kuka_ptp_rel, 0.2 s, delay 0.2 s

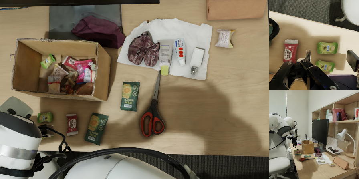R joints 13 67 54 -67 -52 110 63, 536 530 67, -2 0 -100, -6 100 0, 69. Camera 469 132 868, 19 12 -97, -14 -98 -15

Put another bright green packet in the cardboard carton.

PTP_REL {A1 0.03, A2 -0.01, A3 0.01, A4 0.07, A5 0.09, A6 -0.05, A7 -0.03}
GRIP(69.4)
